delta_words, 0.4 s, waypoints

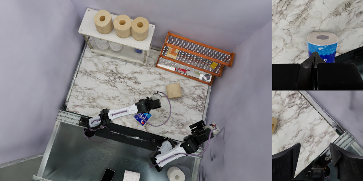R 416 1223 -41, 59 72 36, 53 0 -85, 69. L 80 1362 114, 23 95 22, 75 -3 -66, 0. Camera 1522, 0 98 18, 100 0 0

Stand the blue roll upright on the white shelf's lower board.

R right 0 close 1 L down 30 near 70 tipnear 7 cw 1 tipleft 10
